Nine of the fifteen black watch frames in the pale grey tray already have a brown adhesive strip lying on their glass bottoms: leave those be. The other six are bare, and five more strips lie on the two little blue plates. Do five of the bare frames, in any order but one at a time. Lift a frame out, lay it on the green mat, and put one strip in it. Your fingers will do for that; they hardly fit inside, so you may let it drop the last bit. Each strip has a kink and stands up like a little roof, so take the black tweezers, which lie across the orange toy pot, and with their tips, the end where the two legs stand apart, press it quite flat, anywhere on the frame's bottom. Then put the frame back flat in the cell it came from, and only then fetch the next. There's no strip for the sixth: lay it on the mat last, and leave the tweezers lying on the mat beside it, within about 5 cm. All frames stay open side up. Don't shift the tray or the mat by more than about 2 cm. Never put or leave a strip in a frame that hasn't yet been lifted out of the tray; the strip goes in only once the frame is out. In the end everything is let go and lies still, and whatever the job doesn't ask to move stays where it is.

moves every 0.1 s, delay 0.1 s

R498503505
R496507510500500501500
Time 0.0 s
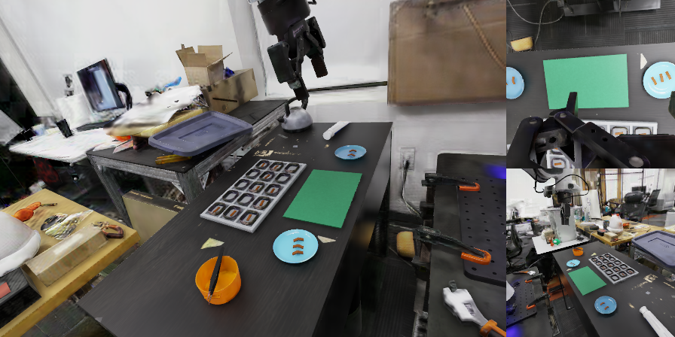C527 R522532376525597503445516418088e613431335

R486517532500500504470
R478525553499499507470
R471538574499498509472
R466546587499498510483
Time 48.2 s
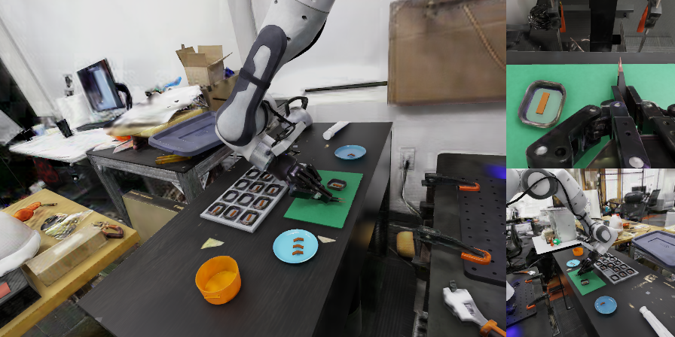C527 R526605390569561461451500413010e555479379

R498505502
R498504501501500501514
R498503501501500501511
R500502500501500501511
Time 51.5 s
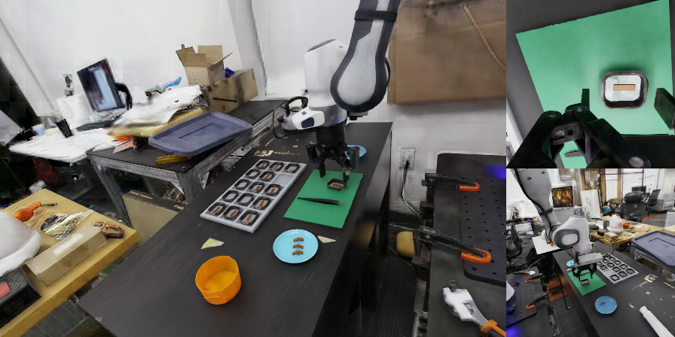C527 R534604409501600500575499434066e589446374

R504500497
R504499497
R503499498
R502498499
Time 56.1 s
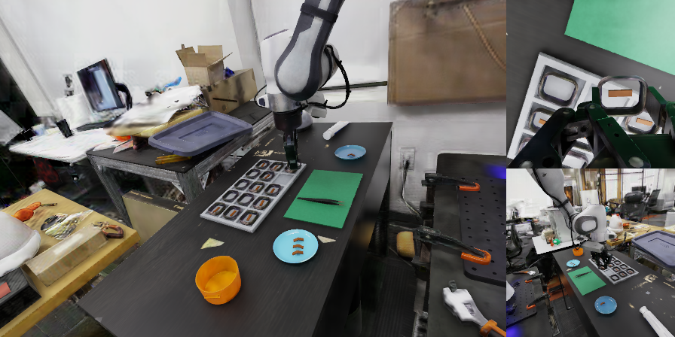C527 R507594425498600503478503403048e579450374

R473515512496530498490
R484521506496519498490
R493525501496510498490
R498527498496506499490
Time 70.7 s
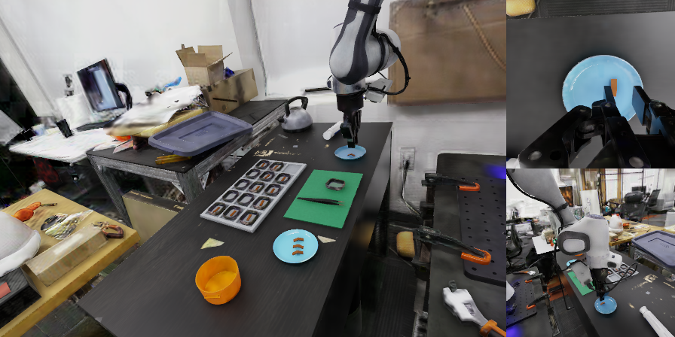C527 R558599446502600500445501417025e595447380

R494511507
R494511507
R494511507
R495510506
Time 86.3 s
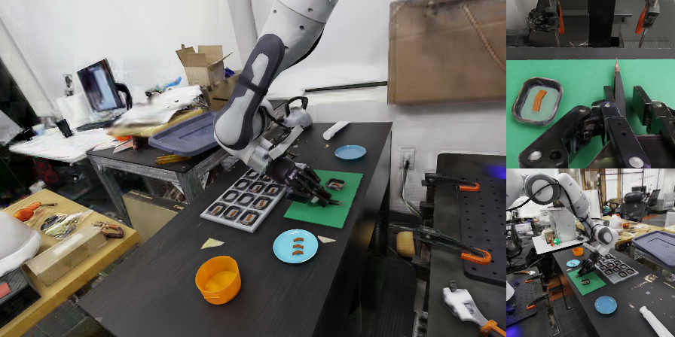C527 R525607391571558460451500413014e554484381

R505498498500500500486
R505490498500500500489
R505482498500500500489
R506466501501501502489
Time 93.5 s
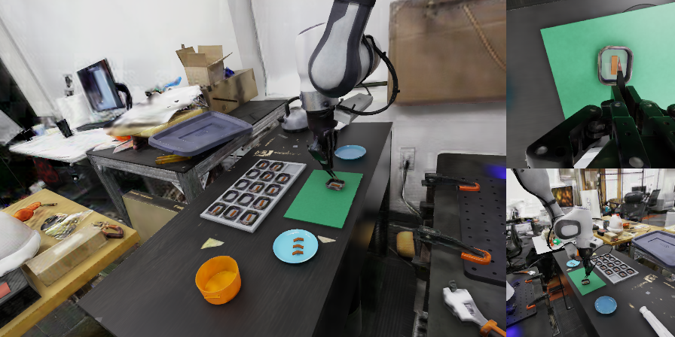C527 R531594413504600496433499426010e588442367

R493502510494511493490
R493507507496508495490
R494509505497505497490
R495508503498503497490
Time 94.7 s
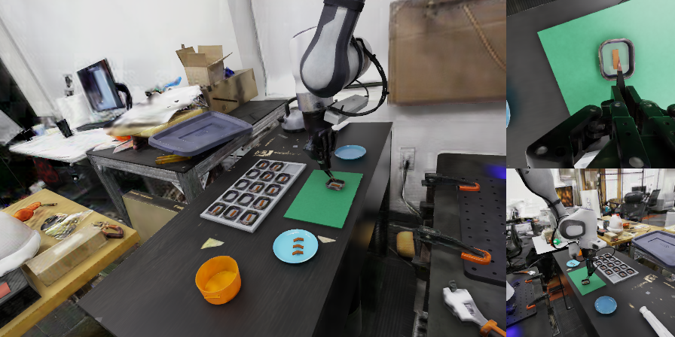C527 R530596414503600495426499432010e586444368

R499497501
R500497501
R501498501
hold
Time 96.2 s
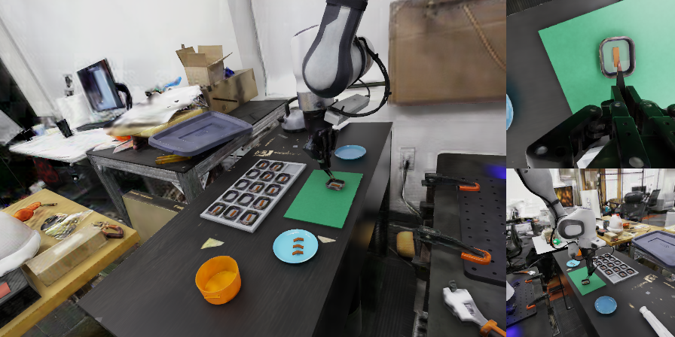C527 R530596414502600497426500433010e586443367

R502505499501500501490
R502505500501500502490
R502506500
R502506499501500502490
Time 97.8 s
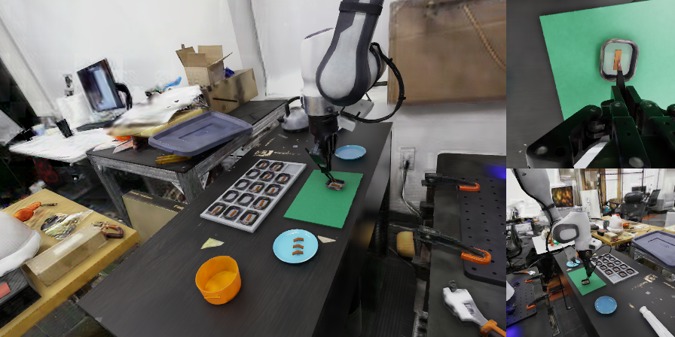C527 R529598413497600502440500420010e587443368

R503507500
R503507500
R502504500
R500502500
R500497500
R500492500
R501487500
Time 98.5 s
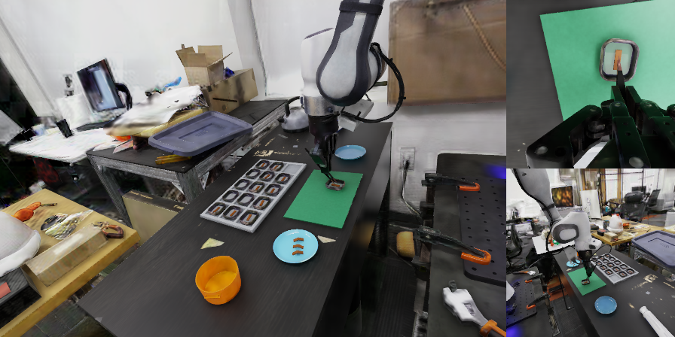C527 R529598413497600503441500419010e587443367

R501482499
R501479498497499498490
R502477495496499497490
R500482488491498490490
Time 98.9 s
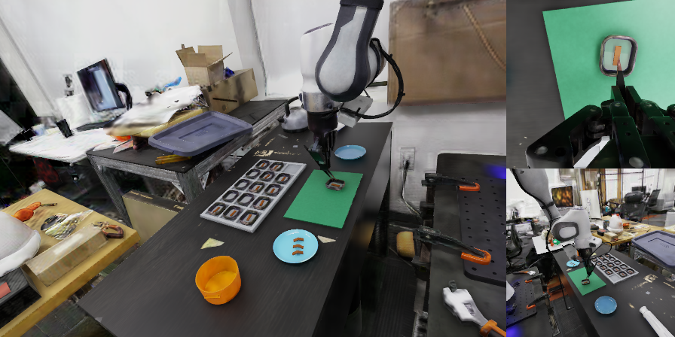C527 R529595413497600503441500419010e588442366

R497486483487497484490
R491490477483497478490
R485493475480497474490
R481497472479497471490
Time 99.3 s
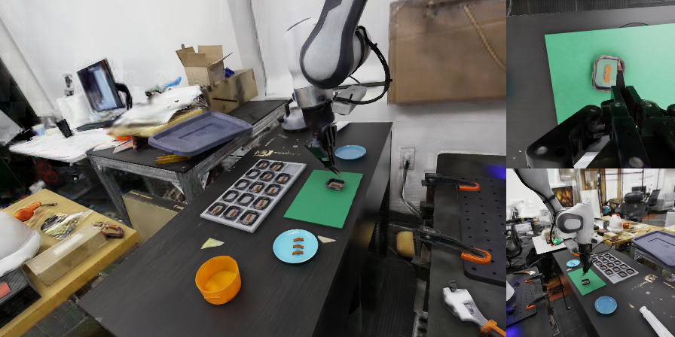C527 R532590406517598490445501417010e587442365

R479503472478497469490
R478510473478497468490
R478516474479497467490
R479525477481498469490
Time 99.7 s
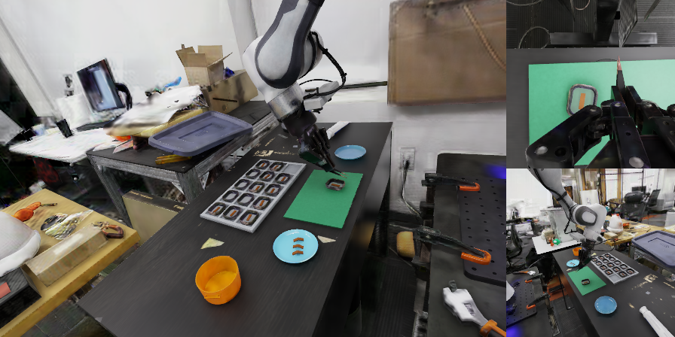C527 R530588398542587474448500414010e578449370

R480533480483498471490
R482538487488499479490
R485539494492499486490
R488531499495500491490
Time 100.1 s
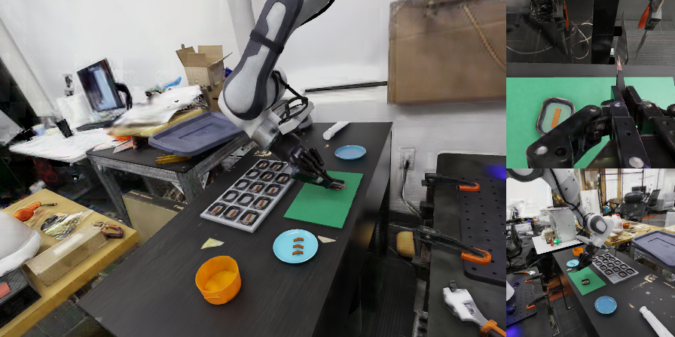C527 R527599391564568464451500413010e563467378

R491521501497501494490
R491509502498501496490
R492502501499501497490
R493498500499501497490
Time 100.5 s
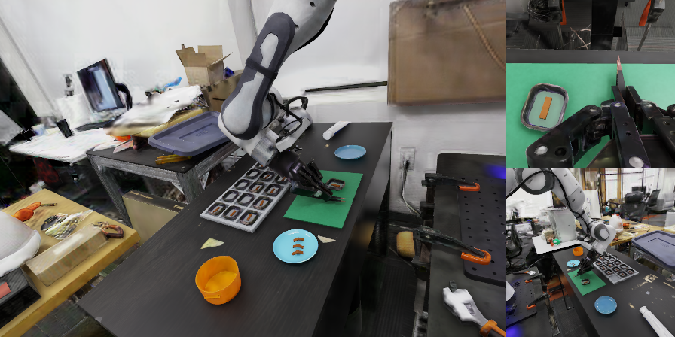C527 R526605391565566463451499413010e558474380

R494497500499501497490
R495497499499500497490
R496498498499500497490
R496500498
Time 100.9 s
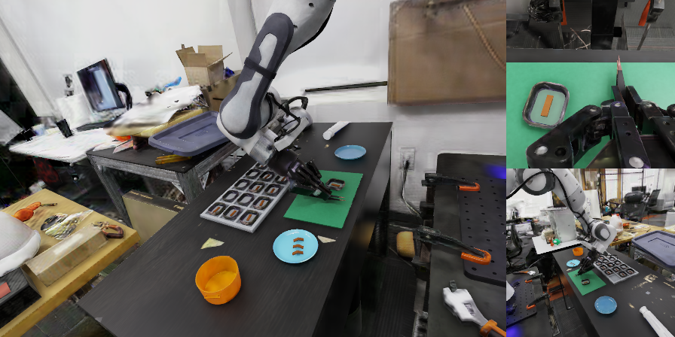C527 R525604391566565463451500413010e558475381

R496501498
R498501499
hold
hold
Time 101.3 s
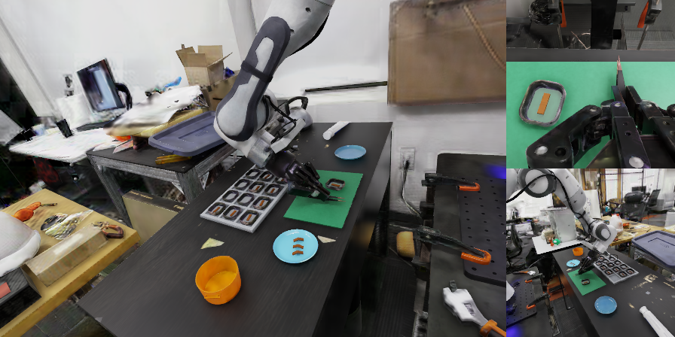C527 R524604391567564463451500413010e557477380

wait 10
R499503500
R498506501
R498508501
R498510501
R498510501
R498510501
R498510501
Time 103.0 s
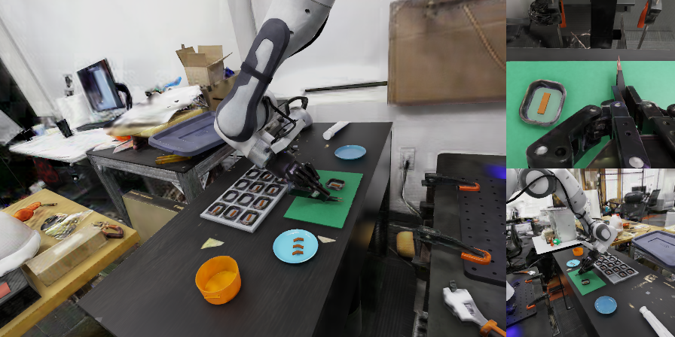C527 R524604391567564462451500413010e557477381

R498509501
R497508502500500501514
R497506502500500501511
R499503501500500501511
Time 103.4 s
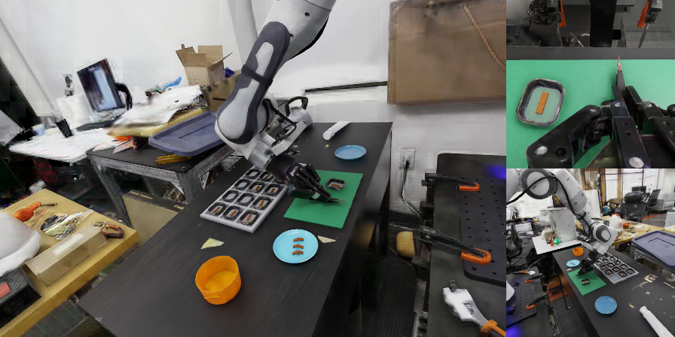C527 R524606391567563462451500413019e556478381

R501501499
R502493499
R502487499
R503476501501496503500
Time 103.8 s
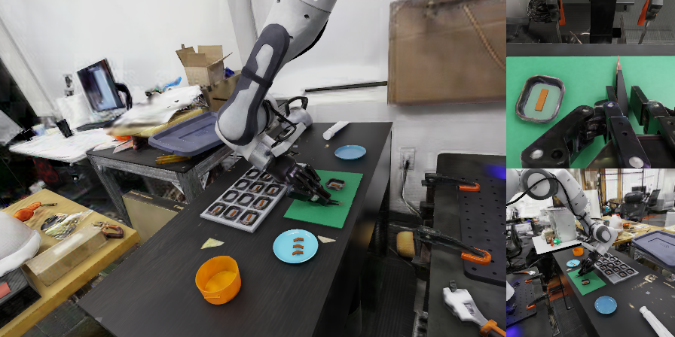C527 R524607391567564462451500413021e556478381

R505465503503491506500
R510464509505478514540
R516467514508465520540
R523475516508455527540
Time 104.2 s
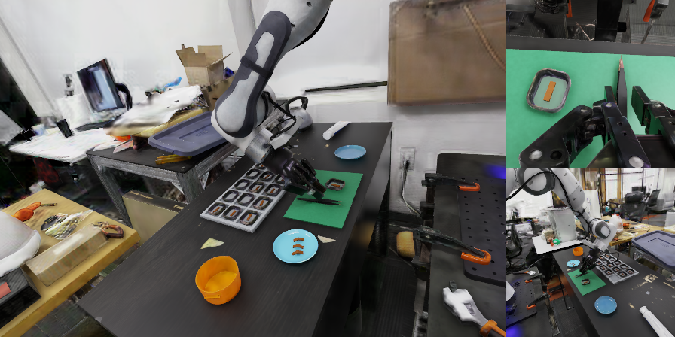C527 R522602395564572473463498407034e560470377

R529480515507449530532
R535483514502446532522
R538485513498445533512
R540485513492445532500
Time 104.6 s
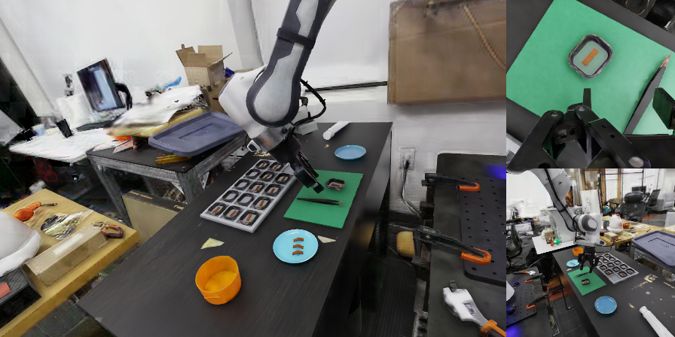C527 R523601403542591505514499401066e571454371

R539486513488445531500
R536487510487449527500
R529489507488455523500
R521490500491467516500
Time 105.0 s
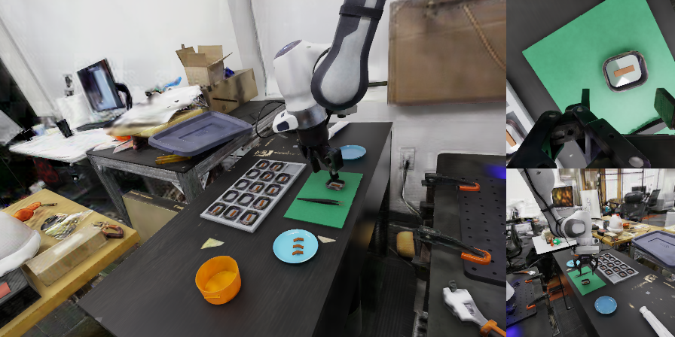C527 R530599409513599506555497417066e585445370

R514496495494478510500
R509501491497485506500
R505507488498490503500
R504512488499493502500
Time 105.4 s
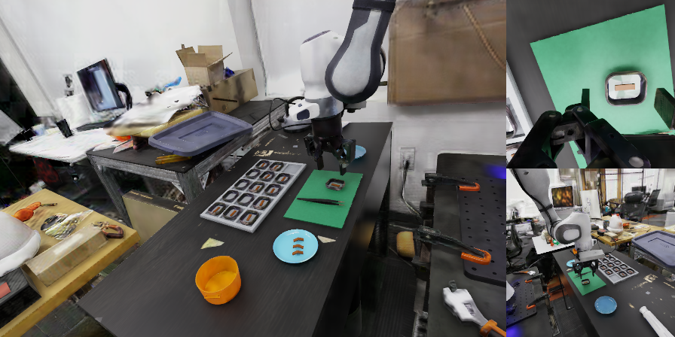C527 R533599412502600501572499430066e591444373

R503514489499495502500
R504513491500496501500
R504509493500496501500
R504505495501497501500
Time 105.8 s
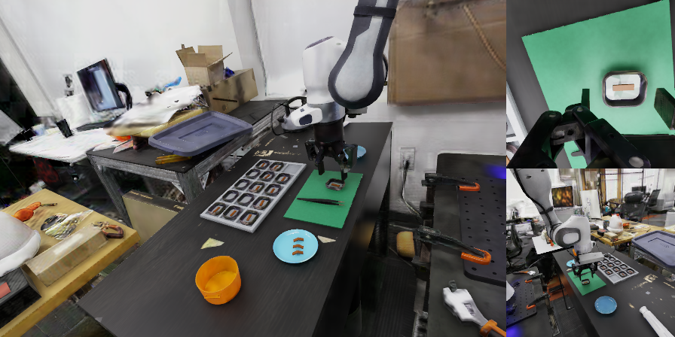C527 R534603410501600499573499432066e590445375

R502501495501497501500
R502500495501497500500
R502499495501497500500
R502499495501497500500
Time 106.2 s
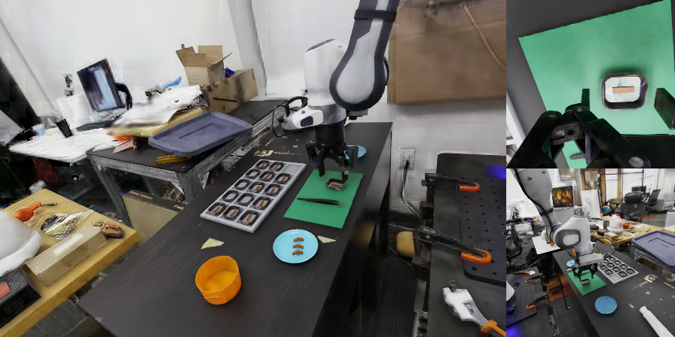C527 R533604410501600499574499432066e590446376

R503499495
R503499496
R503499496
R503499498
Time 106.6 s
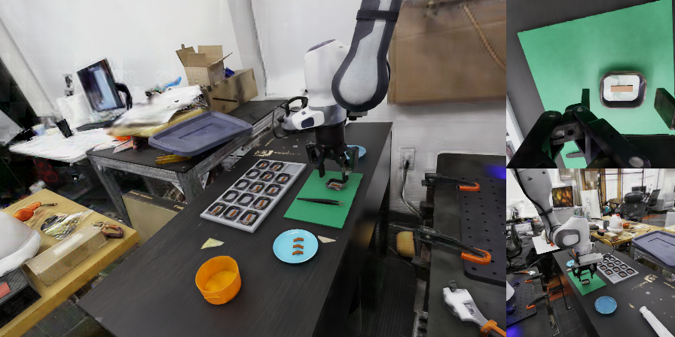C527 R534604409500600499575499434066e590446376

R502498499
R501497501
R501497501
R501497501
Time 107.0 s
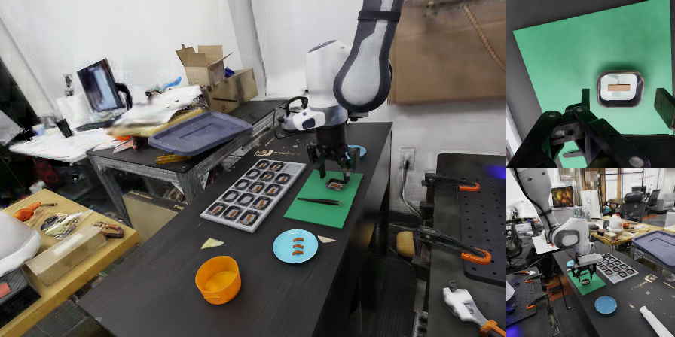C527 R534604409500600499575499434066e590446376

R501497501
R501498501
hold
hold
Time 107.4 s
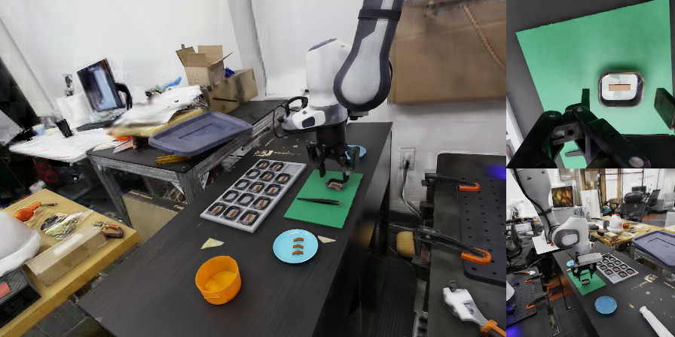C527 R534604409500600500575500434066e590446375

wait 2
R500503501
R500505502
R500508502
R499510501
R497512500
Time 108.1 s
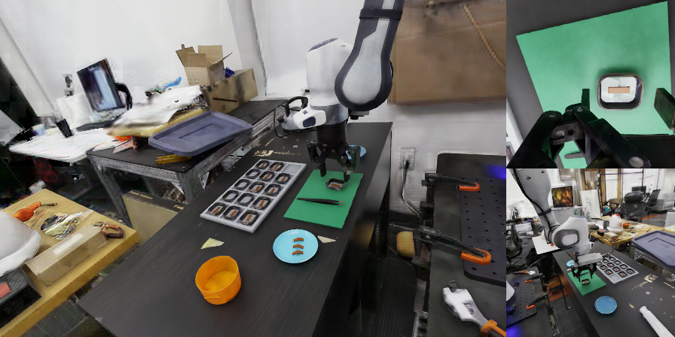C527 R535604410501600501575500434066e590446375

R496513498
R495513498
R494513498
R494511499
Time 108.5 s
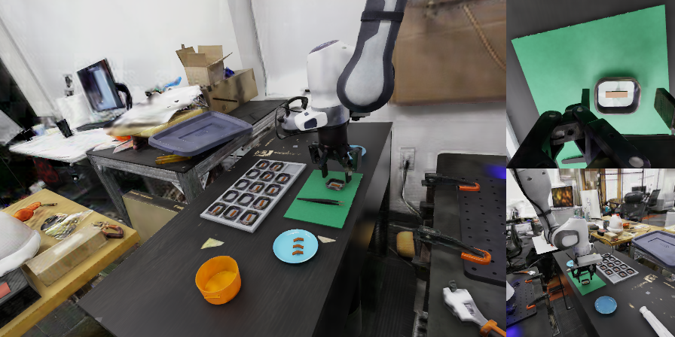C527 R536605409501600501575499434066e590446376

R493510500
R493509500
R493508500
R493508500
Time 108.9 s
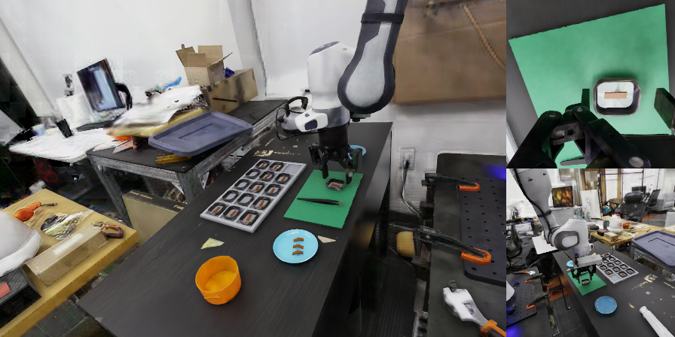C527 R536606409501600500575499434066e589447376

R493508500
R494505502499499501460
R496503503500499501460
R499500501500499500460
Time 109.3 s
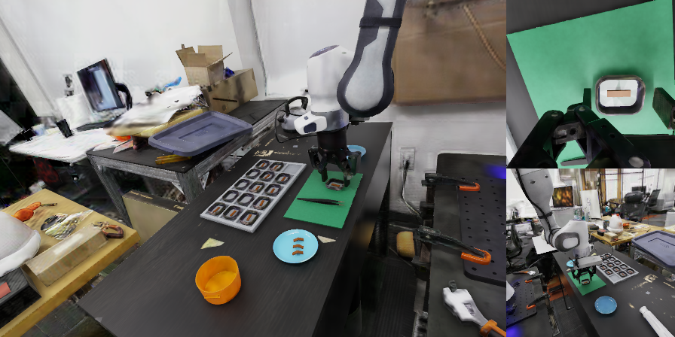C527 R534608409500600500575500434052e588448378

R502498499500499500460
R503491499500499500460
R503484499500499500460
R499471504500505500460
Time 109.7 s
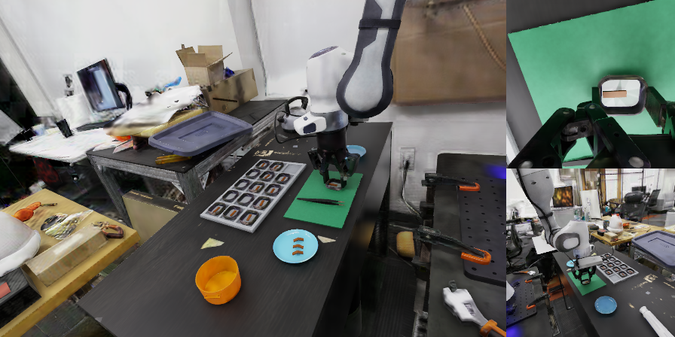C527 R534608409500600500575500434048e588448378

R496458508500510500490
R489457520500524499490
R484460530500535498490
R477472537499546498490
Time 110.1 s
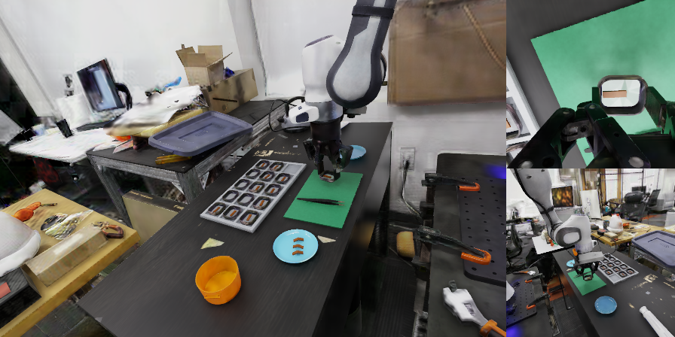C527 R530600413498600501565502424048e590445375

R471483539498551498490
R468492540497554498490
R465499541496555499490
R463503542496555499490
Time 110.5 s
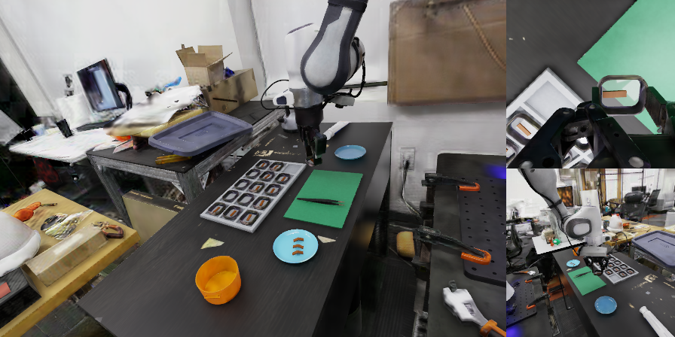C527 R521594427499600503512503401048e587447375

R462504543496555499490
R465506538496549499490
R468507533496544499490
R478514521496530499490
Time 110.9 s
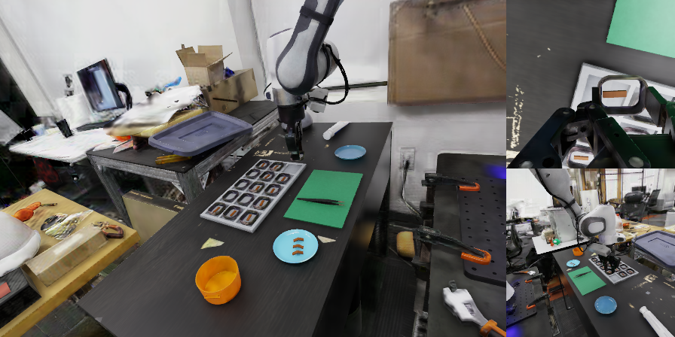C527 R511595440499600503461503408048e580454380

R486520511496519499490
R493525503496510499490
R496526499496506499490
R497521498497503500490
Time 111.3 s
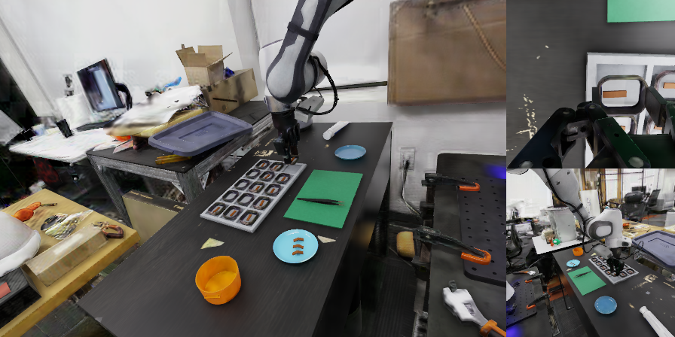C527 R508601443500600502448502414048e575459383

R496516499497502501490
R496509500
R496505500
R496501500
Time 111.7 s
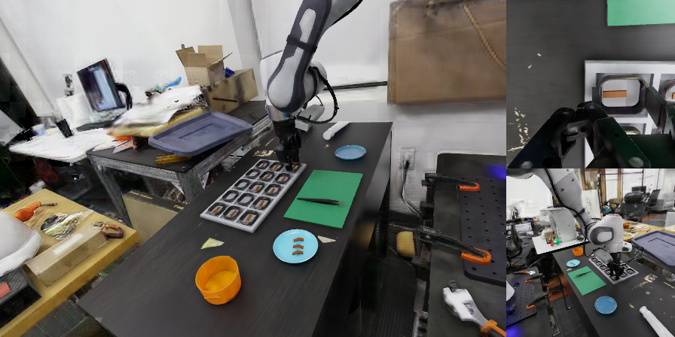C527 R508607443501600501447501415048e573463385

R496500499
R497499499
R497499499
R497498499
R497498499
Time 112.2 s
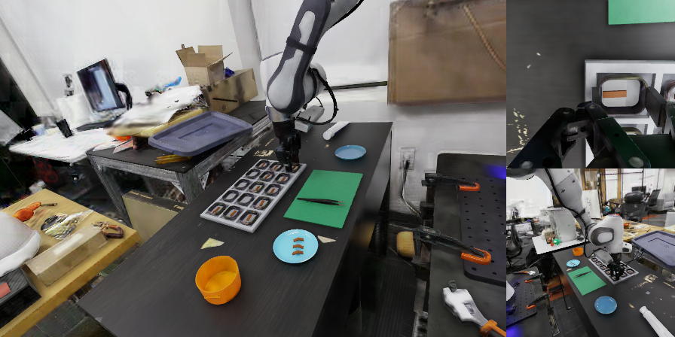C527 R508607443501600501447501415048e573463386

R497499498
R498499498
R499500498
hold
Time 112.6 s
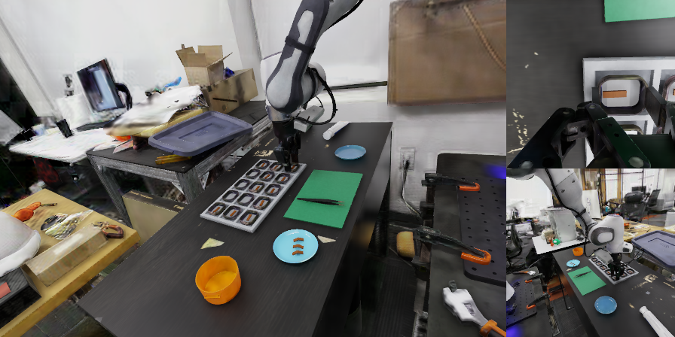C527 R507607443500600500445500416048e573463386

hold
hold
hold
hold
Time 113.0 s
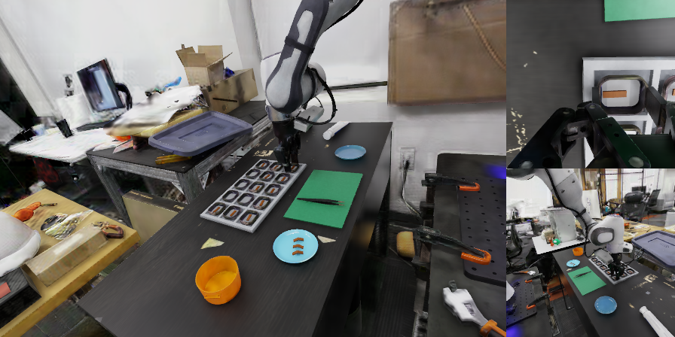C527 R507607443500600500446499416048e573463386

hold
hold
hold
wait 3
R501499500500500500514
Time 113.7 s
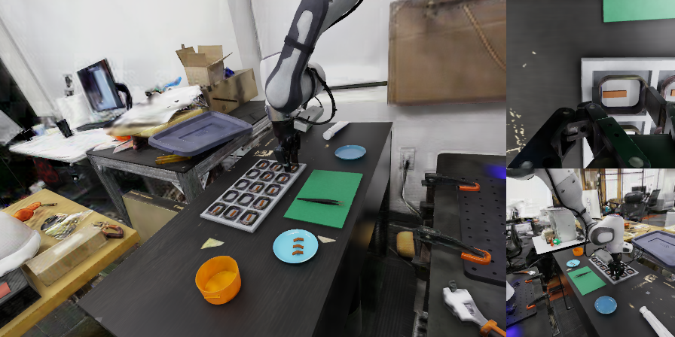C527 R507607443500600499446499416048e573463386

R501500500500500500510
R501499500500500500510
hold
R502498499
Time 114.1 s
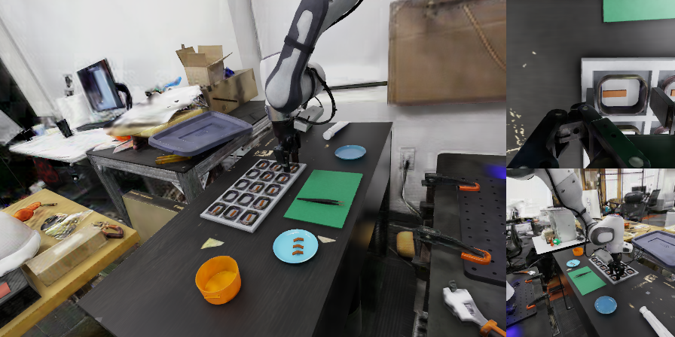C527 R507607443500600499446499416058e573463385

R504498497
R503491497
R503485497
R493476498
R483467499
R458470502
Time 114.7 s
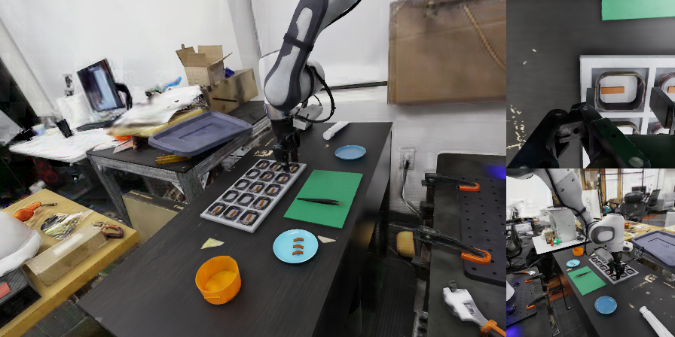C527 R505604443500600499447499415058e572463385

R437477504
R423488505
R416499506501503499500
R432512507501503499500
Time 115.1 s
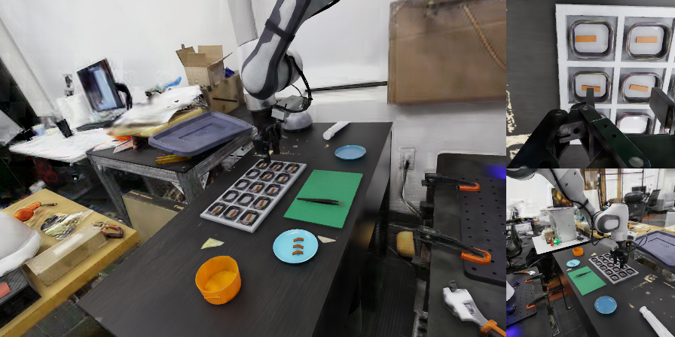C527 R490595443499600499448499414058e569465383

R450519509501503499500
R472524511501503499500
R486524511502503499500
R494520510502503499500
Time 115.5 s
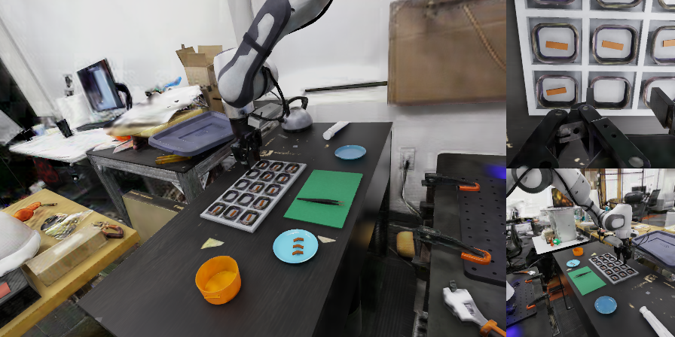C527 R476599443499600498448498414058e562474385

R496515507502503499500
R497509507503503499500
R497504506503503499500
R497502506503503499500
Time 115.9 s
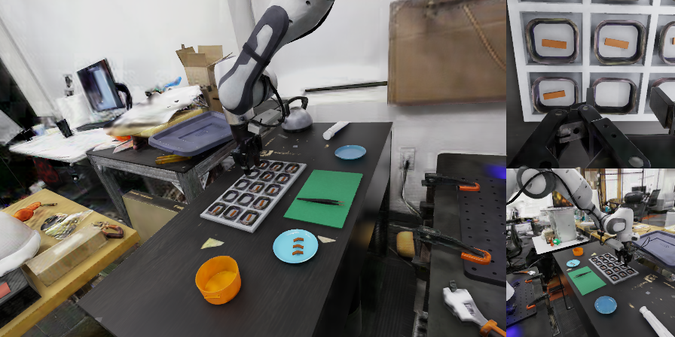C527 R475603443500600497448497415058e560478386

R498502505503503499500
R498502505503503499500
R499503504503502499500
R499503504503502499500
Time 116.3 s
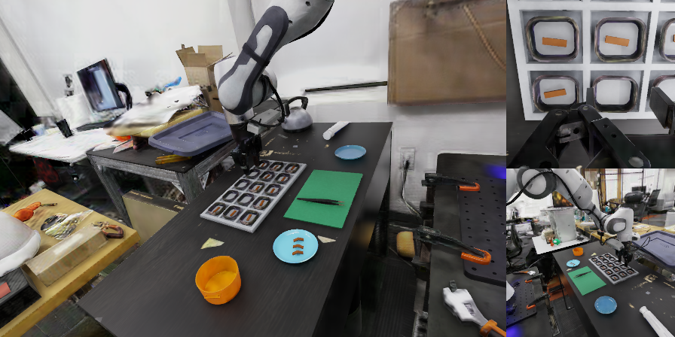C527 R475603444500600498447498415058e560479386

R499502503
R499501503
R499500503
R500500503
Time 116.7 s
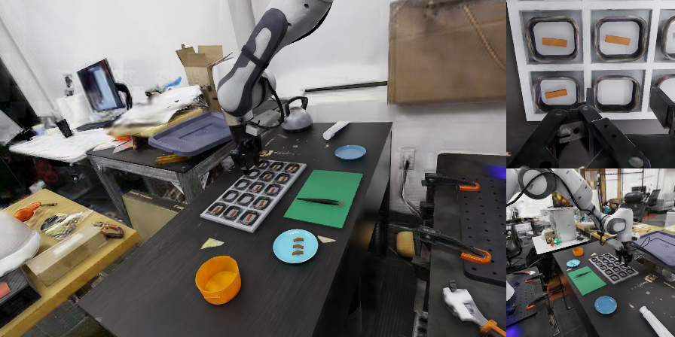C527 R474604444501600499446500416058e559479385

R500500502
hold
hold
hold
